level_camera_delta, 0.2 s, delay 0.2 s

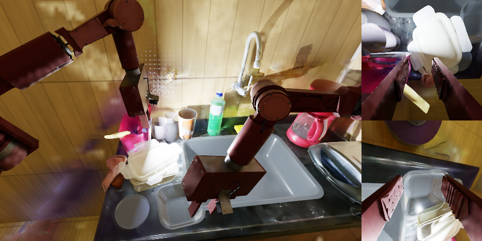R 58 427 209, -33 94 -11, -90 -34 -28, 48. L -108 335 445, 11 99 0, 8 -1 -100, 30. Base. Head 0 36. Camera 541, 1 60 80, 100 -1 0

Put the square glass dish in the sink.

R500500500500500500499 L500500500500500500498 B520497497 E500500
